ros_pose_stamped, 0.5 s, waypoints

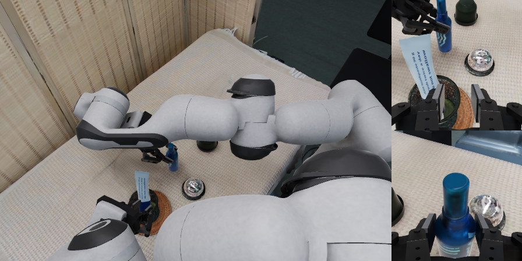R 417 110 123, -72 -39 -58, -48 88 0, 38. L 312 314 215, 22 -71 -67, -95 -30 0, 28. Camera 24 422 986, 38 -42 -83, -74 -67 1
right_pose: {position: {x: 0.4166, y: 0.1096, z: 0.1227}, orientation: {x: 0.220, y: -0.860, z: 0.114, w: 0.446}}
right_gripper: {position: 0.0382}
left_pose: {position: {x: 0.3122, y: 0.3142, z: 0.2155}, orientation: {x: 0.737, y: -0.542, z: 0.325, w: 0.241}}
left_gripper: {position: 0.0281}

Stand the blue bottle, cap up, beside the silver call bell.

right_pose: {position: {x: 0.4196, y: 0.1104, z: 0.0945}, orientation: {x: 0.221, y: -0.861, z: 0.114, w: 0.444}}
right_gripper: {position: 0.0002}
left_pose: {position: {x: 0.3121, y: 0.3142, z: 0.2153}, orientation: {x: 0.737, y: -0.542, z: 0.325, w: 0.241}}
left_gripper: {position: 0.0277}
